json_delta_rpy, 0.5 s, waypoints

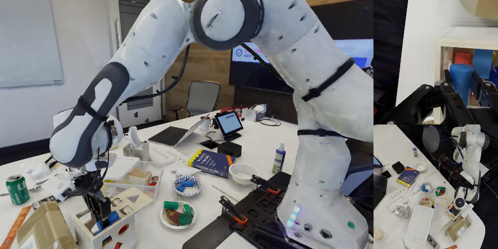R 422 409 147, -26 -6 -96, 96 12 -27, 29. Camera -97 557 635, 69 -65 -33, -68 -74 3

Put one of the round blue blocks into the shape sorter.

{"arm": {"position": {"x": 9.0, "y": 8.3, "z": -34.4}, "rotation": {"roll": 1.3, "pitch": -0.2, "yaw": 0.0}, "grip": 0.00}}
